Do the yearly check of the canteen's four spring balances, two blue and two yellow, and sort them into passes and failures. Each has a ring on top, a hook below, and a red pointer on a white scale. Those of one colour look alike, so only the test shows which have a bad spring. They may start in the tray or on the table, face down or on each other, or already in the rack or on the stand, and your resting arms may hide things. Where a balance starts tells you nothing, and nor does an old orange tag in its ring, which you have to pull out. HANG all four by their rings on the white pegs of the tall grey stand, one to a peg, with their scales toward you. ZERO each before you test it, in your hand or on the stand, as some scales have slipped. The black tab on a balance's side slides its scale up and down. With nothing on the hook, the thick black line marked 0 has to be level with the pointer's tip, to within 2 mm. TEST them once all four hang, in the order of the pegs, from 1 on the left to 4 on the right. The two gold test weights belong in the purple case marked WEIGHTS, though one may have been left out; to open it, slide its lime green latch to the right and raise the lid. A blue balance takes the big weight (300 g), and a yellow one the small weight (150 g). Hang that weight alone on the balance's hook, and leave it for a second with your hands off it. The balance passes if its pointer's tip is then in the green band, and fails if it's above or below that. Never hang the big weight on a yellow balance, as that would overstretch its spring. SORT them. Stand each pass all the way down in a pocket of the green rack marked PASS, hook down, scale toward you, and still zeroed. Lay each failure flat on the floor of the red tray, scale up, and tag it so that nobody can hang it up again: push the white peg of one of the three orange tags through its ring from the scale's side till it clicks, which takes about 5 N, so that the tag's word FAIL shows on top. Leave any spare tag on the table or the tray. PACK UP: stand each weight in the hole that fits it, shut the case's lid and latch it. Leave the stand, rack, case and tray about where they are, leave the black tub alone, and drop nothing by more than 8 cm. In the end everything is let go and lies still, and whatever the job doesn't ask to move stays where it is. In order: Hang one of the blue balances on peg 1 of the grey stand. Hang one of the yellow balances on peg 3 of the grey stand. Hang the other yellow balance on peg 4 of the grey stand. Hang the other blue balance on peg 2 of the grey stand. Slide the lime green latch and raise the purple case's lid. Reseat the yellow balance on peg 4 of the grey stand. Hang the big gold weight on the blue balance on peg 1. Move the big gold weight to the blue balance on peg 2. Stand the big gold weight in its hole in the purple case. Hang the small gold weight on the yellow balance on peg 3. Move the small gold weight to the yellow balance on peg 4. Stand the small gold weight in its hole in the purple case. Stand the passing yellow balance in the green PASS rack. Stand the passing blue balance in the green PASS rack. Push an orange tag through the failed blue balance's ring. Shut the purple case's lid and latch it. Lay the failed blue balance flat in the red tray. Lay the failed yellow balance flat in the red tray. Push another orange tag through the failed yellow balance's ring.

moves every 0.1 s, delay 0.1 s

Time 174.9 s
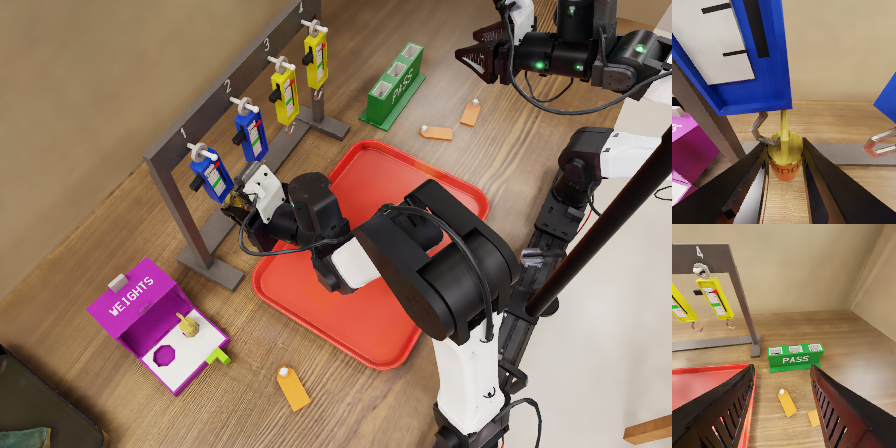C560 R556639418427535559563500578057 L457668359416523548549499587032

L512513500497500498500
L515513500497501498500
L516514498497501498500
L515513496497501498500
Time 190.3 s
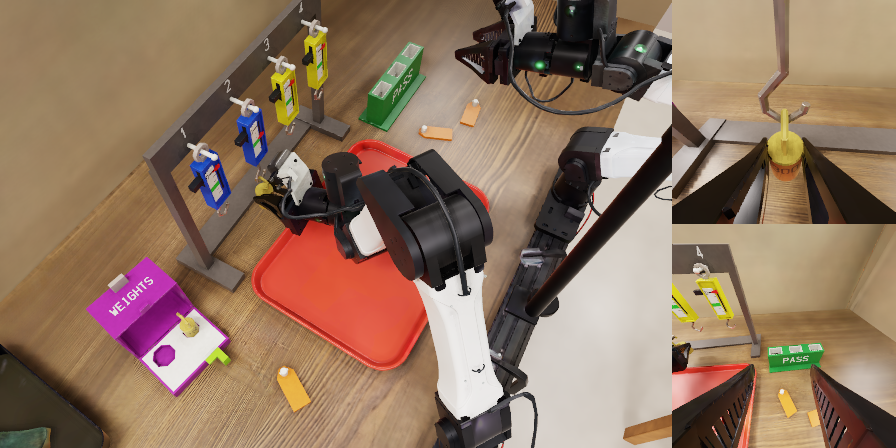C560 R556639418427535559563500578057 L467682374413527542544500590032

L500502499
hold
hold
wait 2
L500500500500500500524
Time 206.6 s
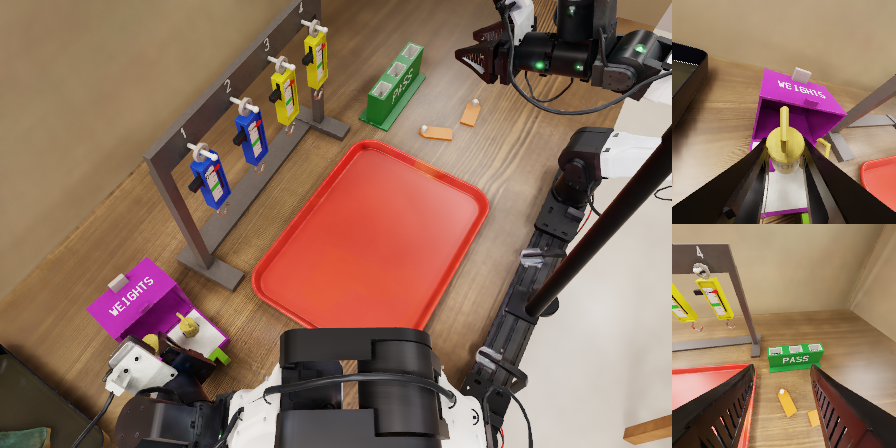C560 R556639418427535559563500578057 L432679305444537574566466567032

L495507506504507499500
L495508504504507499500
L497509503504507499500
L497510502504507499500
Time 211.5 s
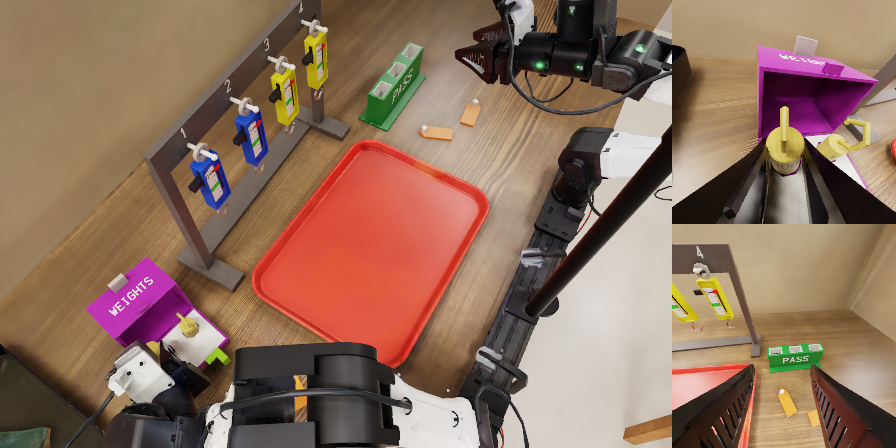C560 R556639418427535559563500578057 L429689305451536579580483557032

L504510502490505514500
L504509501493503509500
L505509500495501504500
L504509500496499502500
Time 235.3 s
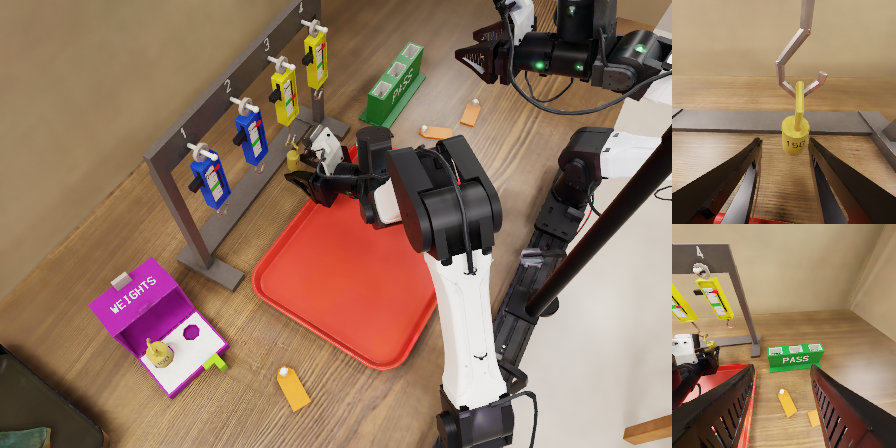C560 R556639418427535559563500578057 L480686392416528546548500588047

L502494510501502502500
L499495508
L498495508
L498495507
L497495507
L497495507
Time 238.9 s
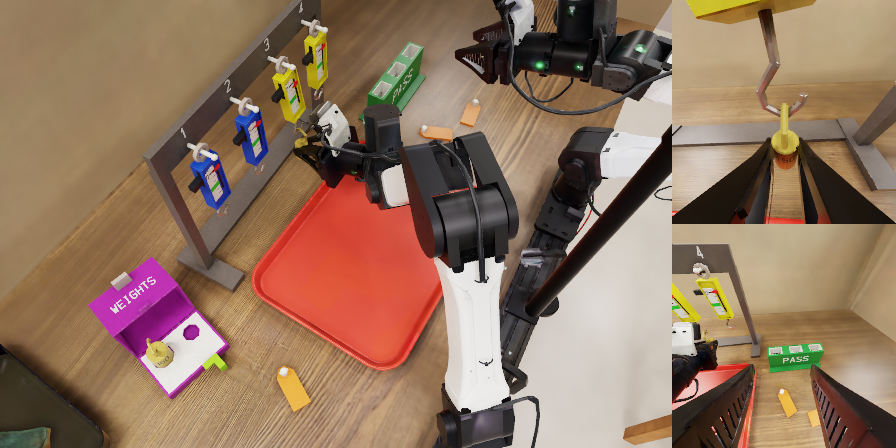C560 R556639418427535559563500578057 L484678396418530549552504585024

L491477501506497502500
L493477502506497502500
L494477503506498501500
L494478502506498501500
L494477503506498502500
L494478502505498501500
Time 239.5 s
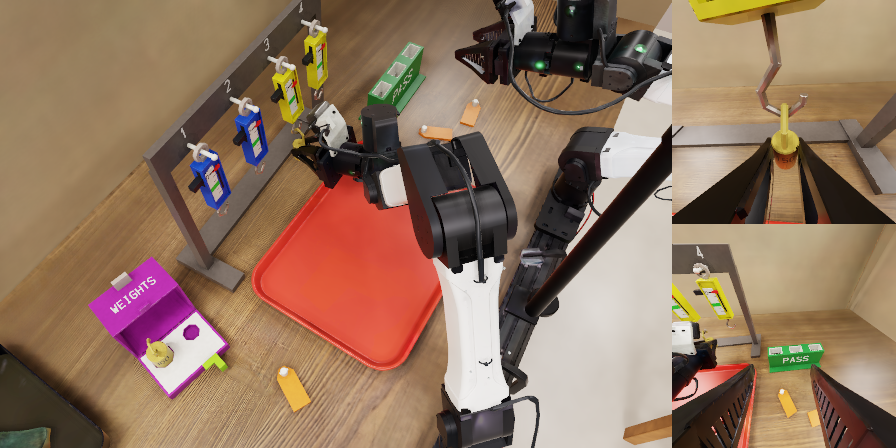C560 R556639418427535559563500578057 L483677396417530548551503586024

L495480502505498501500
L497483501504498501500
L498489500
L499495499
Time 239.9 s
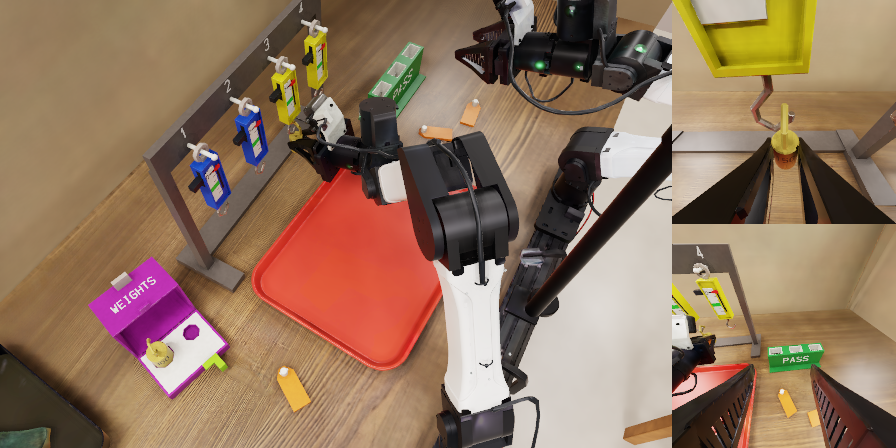C560 R556639418427535559563500578057 L482673397417527548550500586024

hold
hold
hold
hold
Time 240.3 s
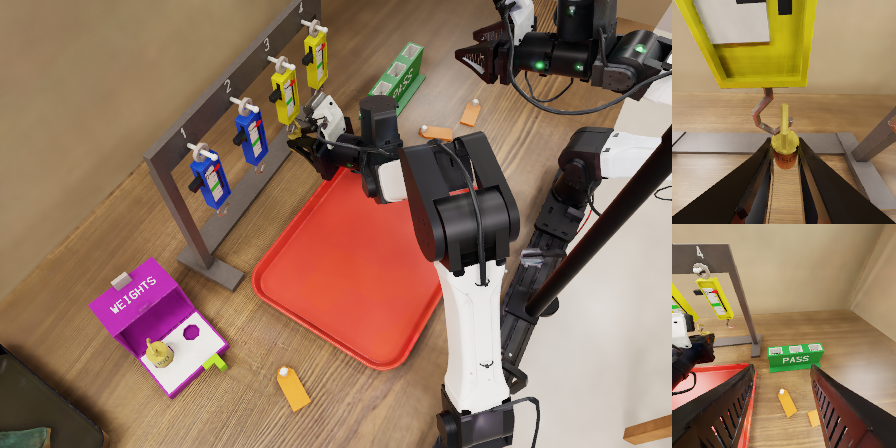C560 R556639418427535559563500578057 L481672396416526548549500587024

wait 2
L502500506
L504500511
L506501515
L507507514
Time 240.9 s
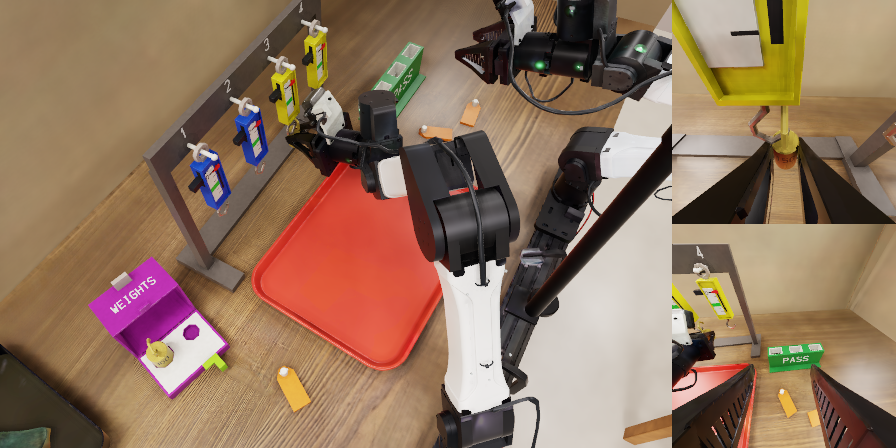C560 R556639418427535559563500578057 L481669398416525547548499588024

L507512510
L507517507
L510517503
L514517501
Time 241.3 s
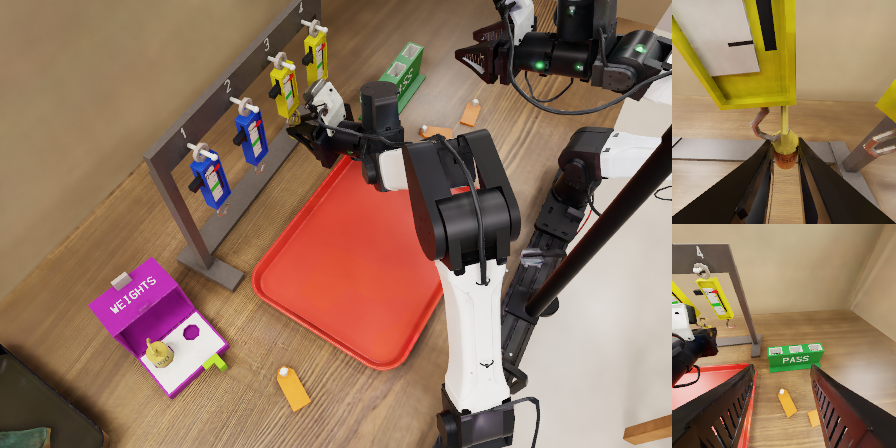C560 R556639418427535559563500578057 L481668400416525548549498587024

L517517500497501500500
L516518498497501500500
L513518496496500500500
L513518494496500499500
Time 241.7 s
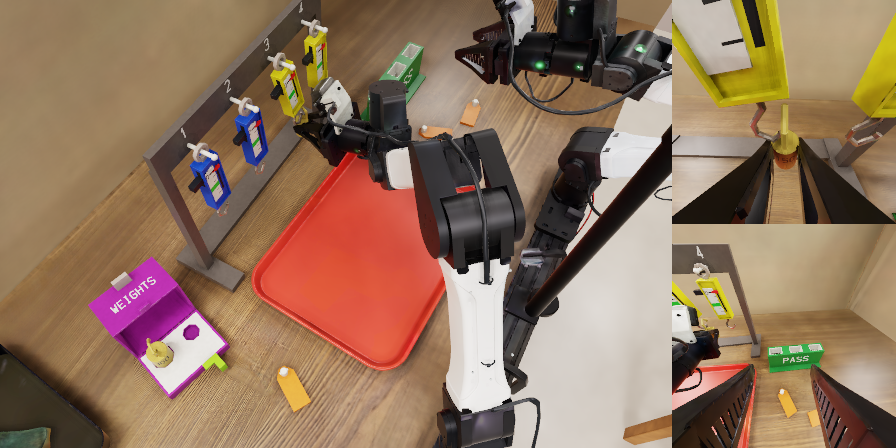C560 R556639418427535559563500578057 L485668401416524548549498587024

L514518493496500499500
L515518492496500499500
L512516493496500500500
L509514494497500500500
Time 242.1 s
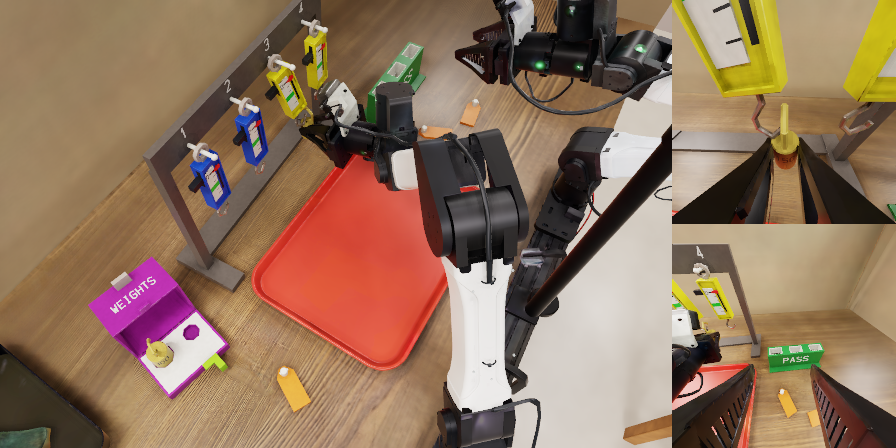C560 R556639418427535559563500578057 L487669401416525548549498587024

L507514494497500500500
L507514494497501499500
L507514495497501499500
L507514496497501499500
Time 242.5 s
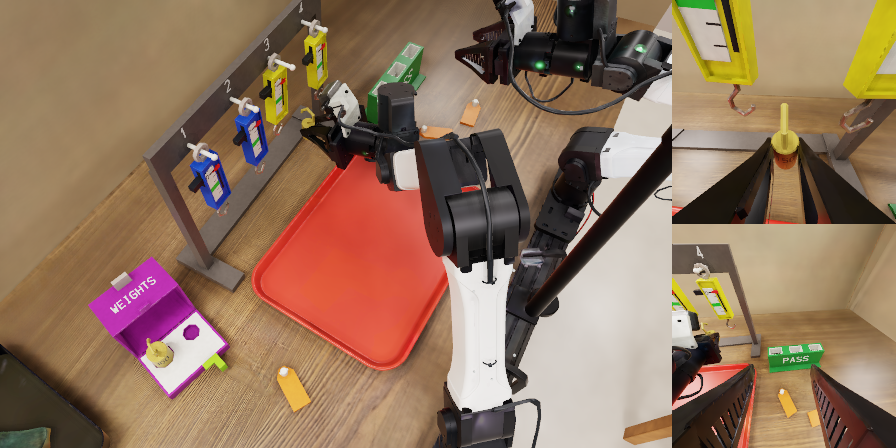C560 R556639418427535559563500578057 L488669400415525547548498588024

L506510498
L504507498
L502506498
L500504499
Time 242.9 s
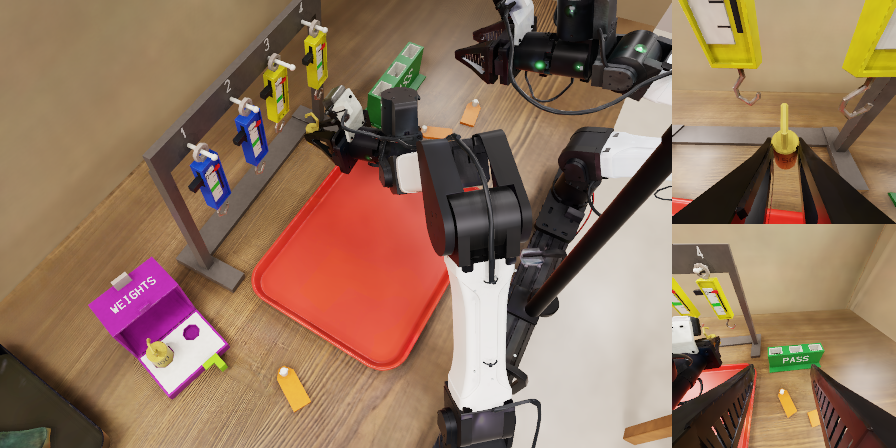C560 R556639418427535559563500578057 L489672399416526547549500587024

L500502500
hold
L500502500
hold
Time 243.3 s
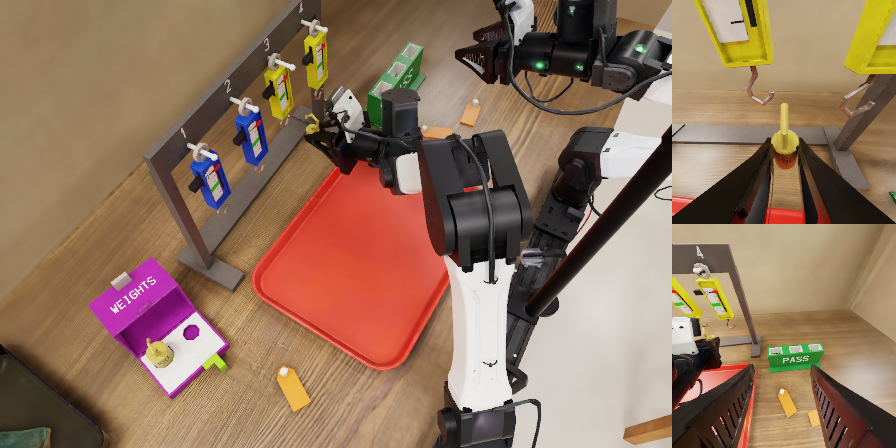C560 R556639418427535559563500578057 L489672399416526547549499587024

L500502500
L500502500
hold
hold
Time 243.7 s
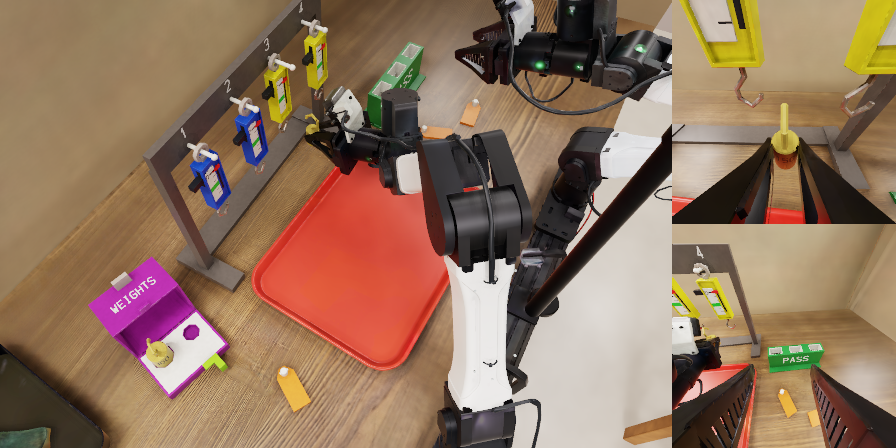C560 R556639418427535559563500578057 L489672399416526547549499587024

hold
hold
L500502500
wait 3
R506497507 L511502498500501500500
R513493515 L523502497
R517489519 L526501511499501499500
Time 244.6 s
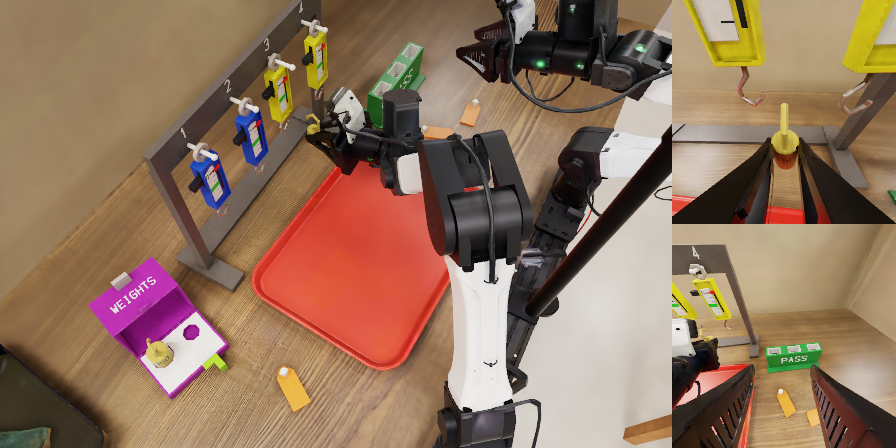C560 R558640420429535561565500576057 L491672399416526547549500587024

R515484518502495500500 L521496526
R510482513503493501500 L512491534502499499500
R509482511502491500500 L506492539503499498500
R510482511502491500500 L505496540501498498500
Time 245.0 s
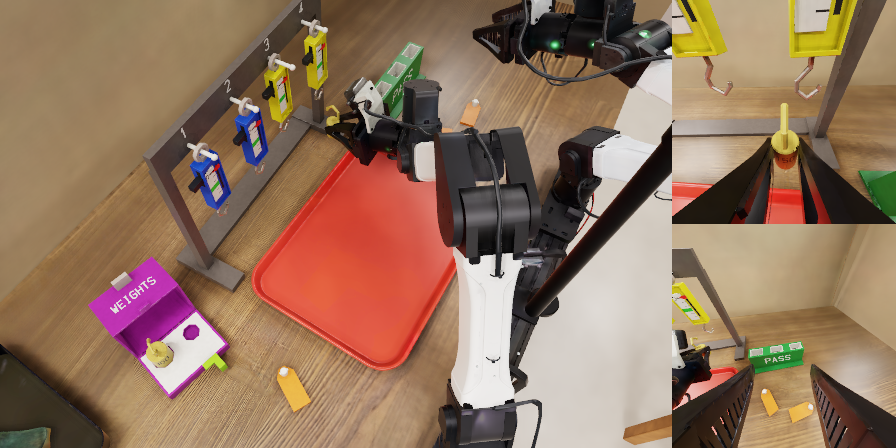C560 R565638429432537564569501573057 L499673406417529548551502586024

R510481512503492501500 L504496541
R504485505504492501500 L503496529
R501487501503492501500 L498495523502499499500
R502488501503493501500 L493496521
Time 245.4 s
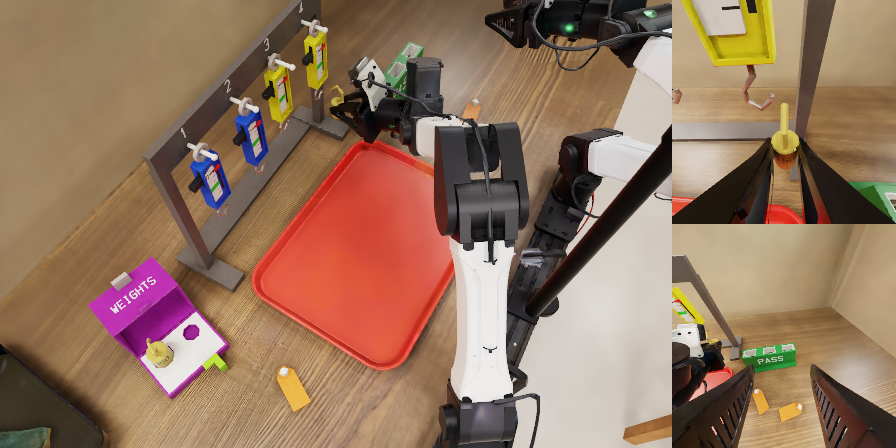C560 R570635434430536561566501575057 L501673418418531548551501586024

R503488503503495501500 L491495522
R502489502503496500500 L492497519501499499500
R500490501503496500500 L493498513
R500490501503497500500 L492498506
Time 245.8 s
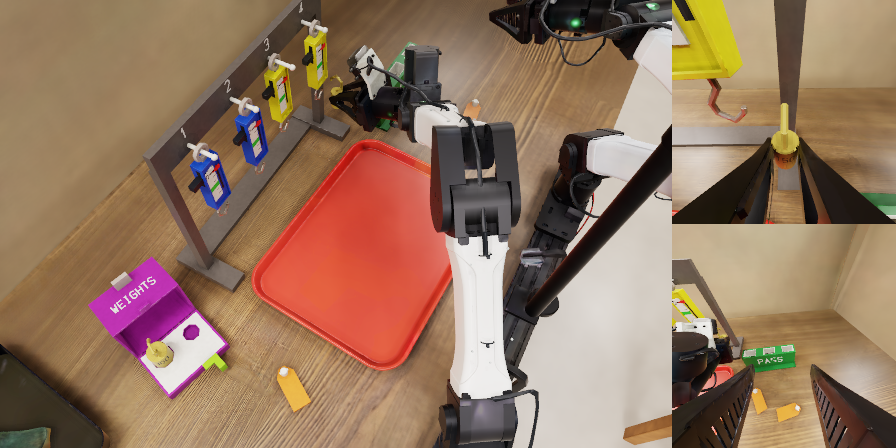C560 R572634435429536560565501576057 L501672423418531548550501586024

R499492500502498500500 L490498501
R499492500 L488498498
R499492500 L486499496
R499492500 L485500494
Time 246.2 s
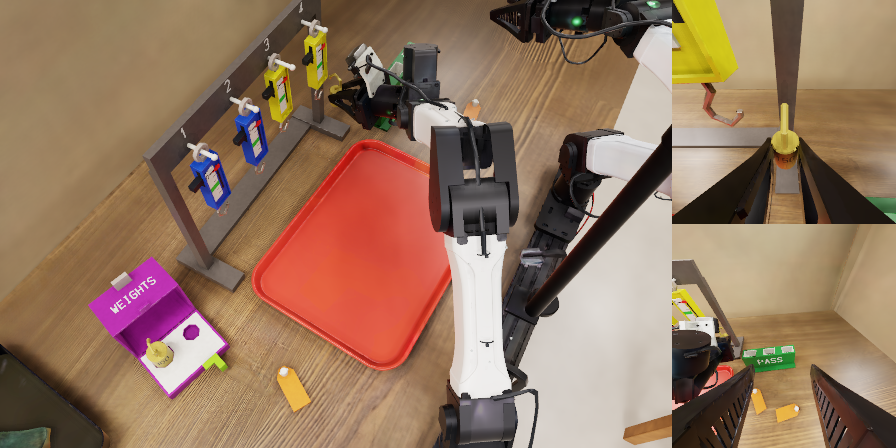C560 R572633435428535560564500577057 L499672424417530547550500587024

R499494500 L487499494
R500498500 L490495497
L493491499
L494490500
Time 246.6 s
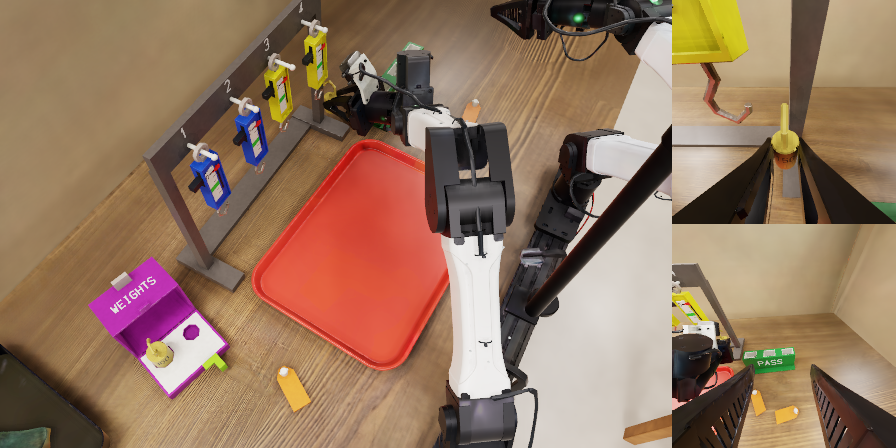C560 R571631435427534560563500577057 L498675422417531546549501587024

L494490500
L494489500
L495489499
L496489500
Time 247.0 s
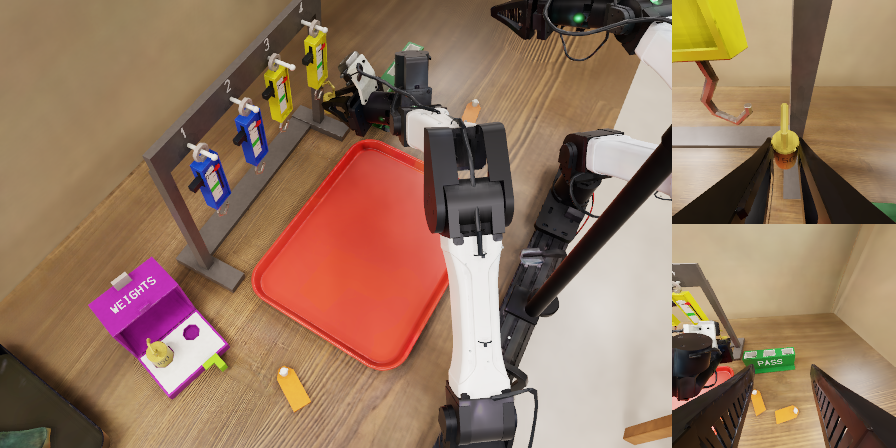C560 R571631435427535559563499578057 L497675422418532547550501587024

L499489501
L500489501
L500493501
L500497500
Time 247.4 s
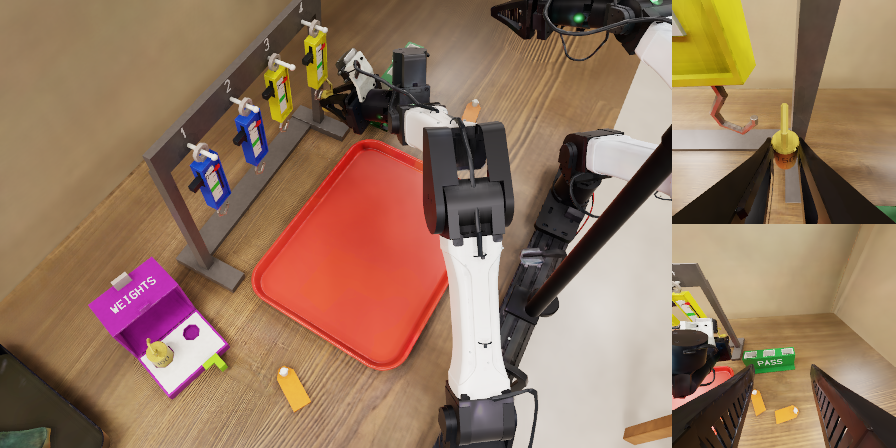C560 R571631435427535559563499577057 L496673422418532547550501587024

hold
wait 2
L496501492
L492501484
L488500480
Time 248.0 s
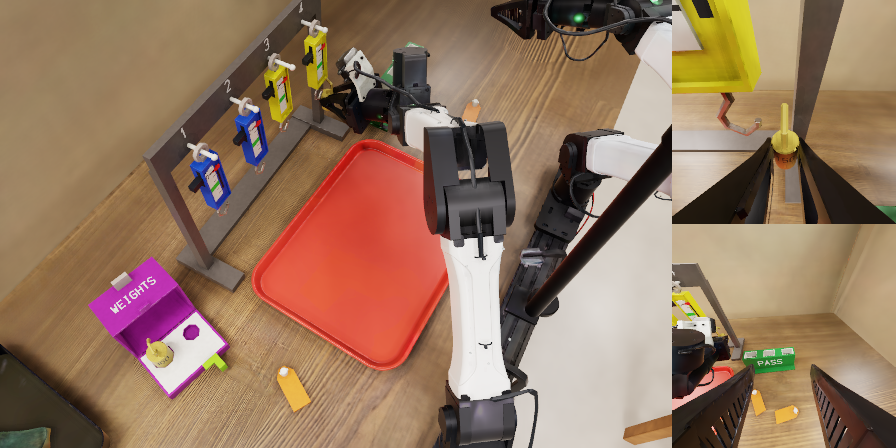C560 R571631435427535560563499577057 L496672421418531548550500586024

L487498480
L492498488
L497500495
L501510500
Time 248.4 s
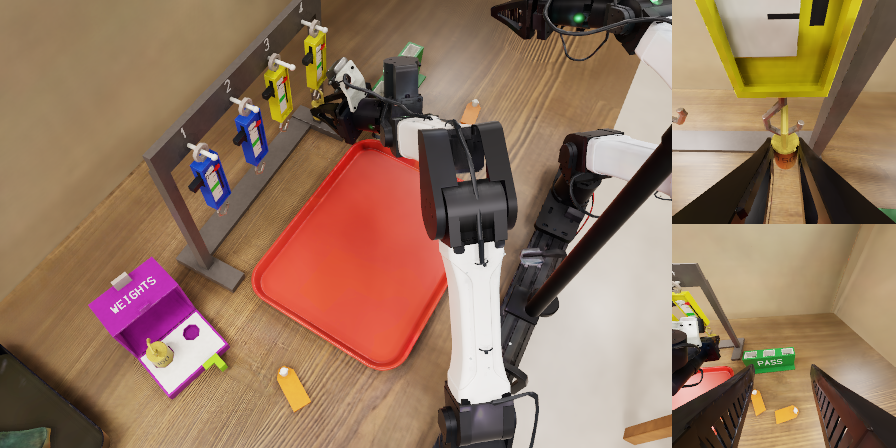C560 R571631435427535559563499577057 L492672415417531547549500587024

L502518501
L502518500
L502526500496501499500
L502532499495501499500
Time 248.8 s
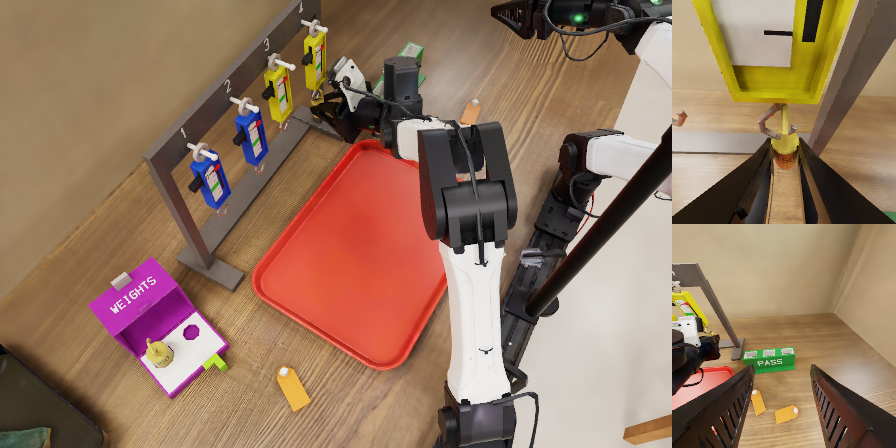C560 R571631435427535559563499577057 L492671415417529548550497587024

L502535499495501499500
L502538499494501499500
L502542498493500499500
L502544498493500499500
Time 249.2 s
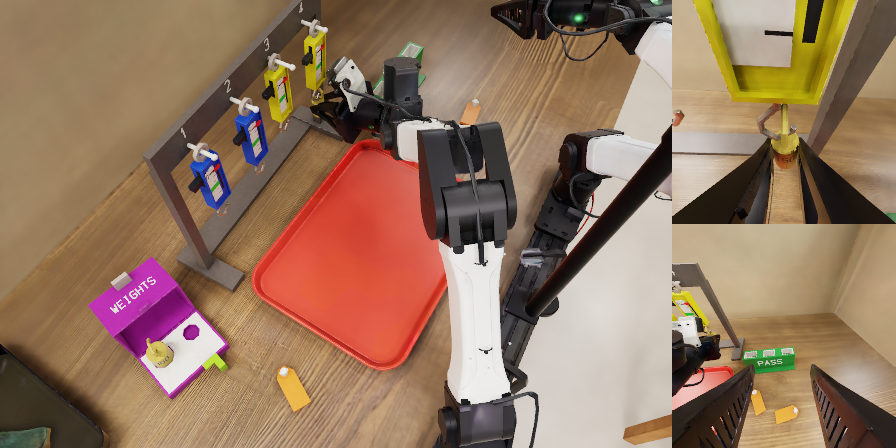C560 R571631435427535559563499577057 L492671416418528549550496587024

L502543498494500499500
L502541498494500499500
L502539497494500499500
L502537497494500499500
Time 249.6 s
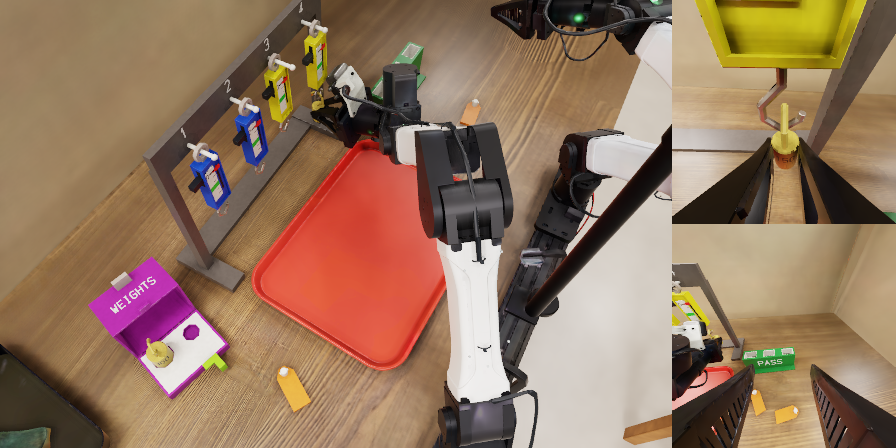C560 R571631435427535559563499577057 L492675416418528549550496587024

L502534497494500499500
L503533497494500499500
L502533497494500499500
L502533497494500499500
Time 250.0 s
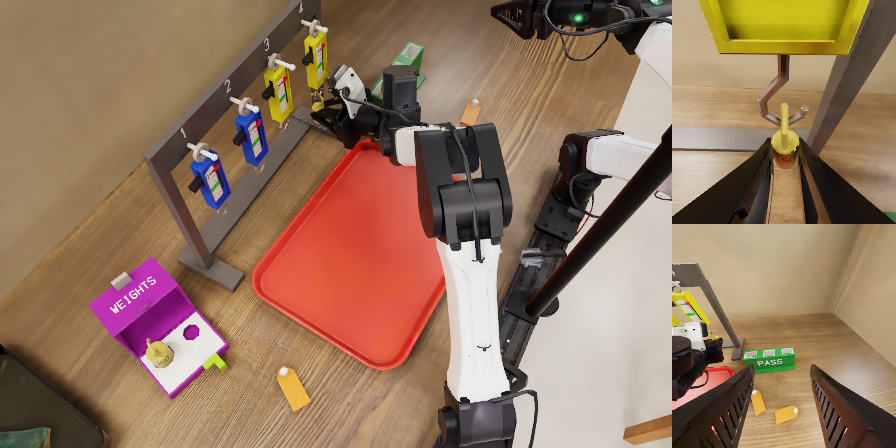C560 R571631435427535559563499577057 L492676416418529549550496587024

L502528497494500499500
L502518498496500499500
L502510498
L502507499
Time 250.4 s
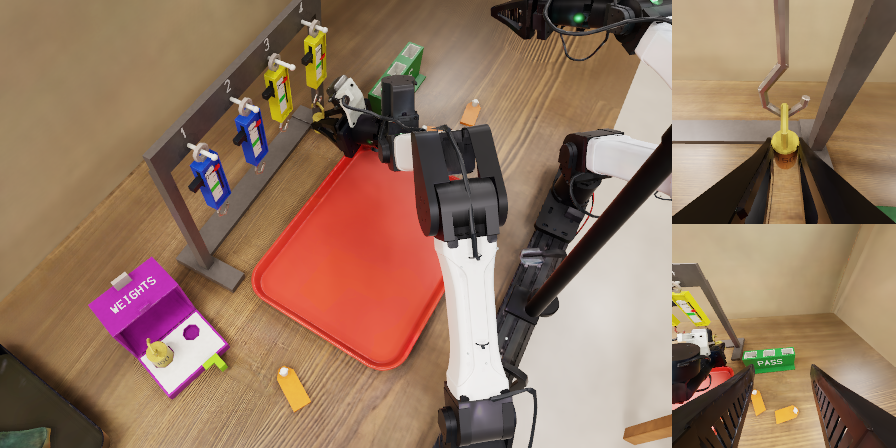C560 R571631435427535559563499577057 L492682416418531548550499587024

L501505499
L501505499
L500503499
hold
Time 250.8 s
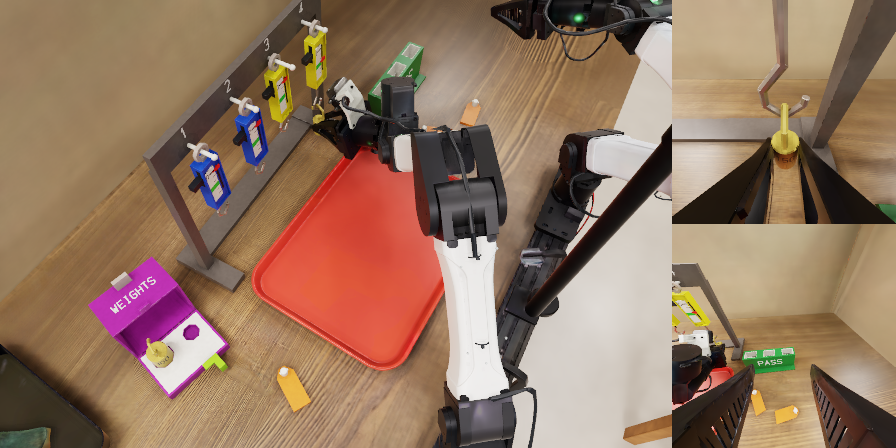C560 R571631435427535559563499577057 L492683415418532547550500587024

hold
hold
L500501500500500500524
L500500500500500500524
L500499500500500500512
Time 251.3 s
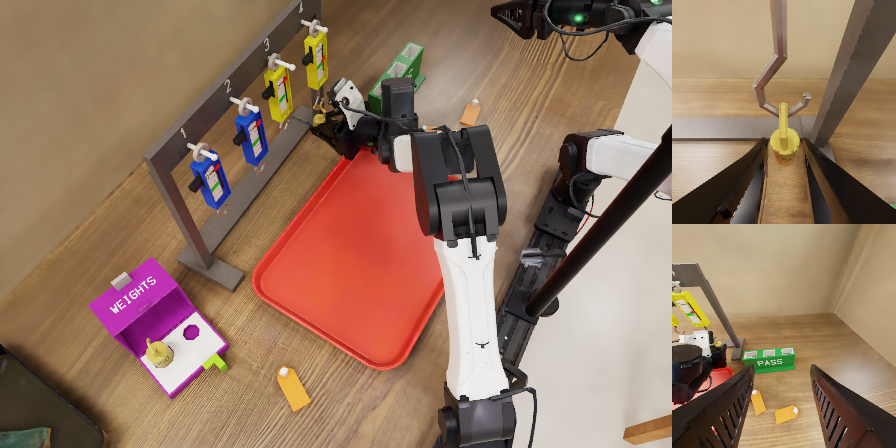C560 R571631435427535559563499577057 L492684415418532547550501587047

L500497500
L500497500
L500497501
L510492495
L519488490
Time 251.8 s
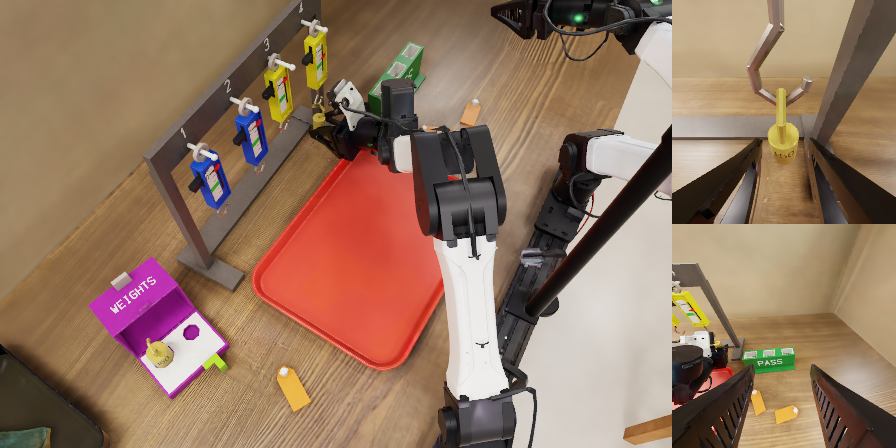C560 R571631435427535559563499577057 L492685415418532547550501587047

L522468487502500502500
L522439491506500504500
L515421496509499505500
L508420497509499505500
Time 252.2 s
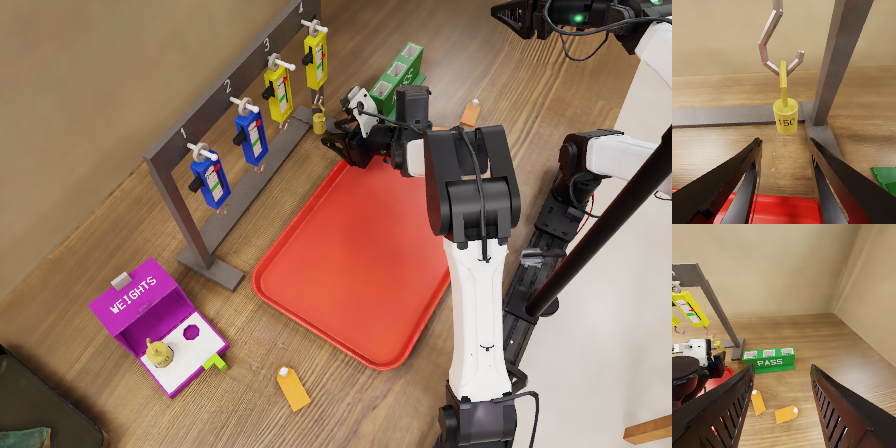C560 R571631435427535559563499577057 L498682411418533547551504586047

L505441496506499504500
L504459495503499504500
L504474496
L503480497
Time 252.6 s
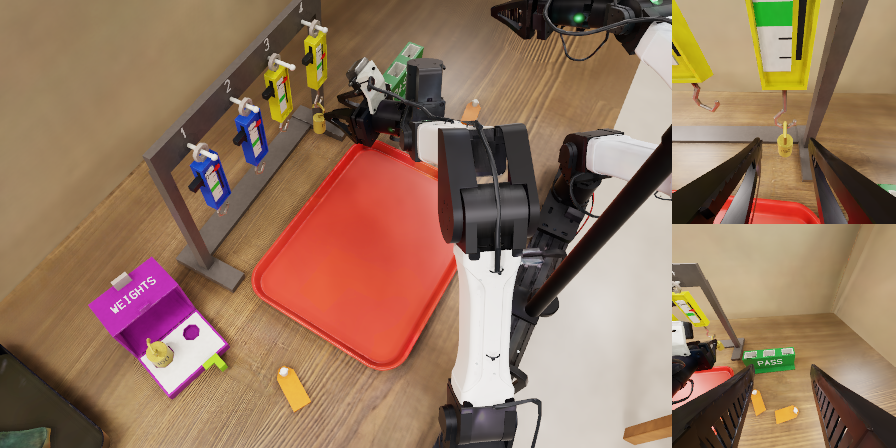C560 R571631435427535559563499577057 L500667411416528547549500587047

L503480498
L502480498
L502480498
L503480498
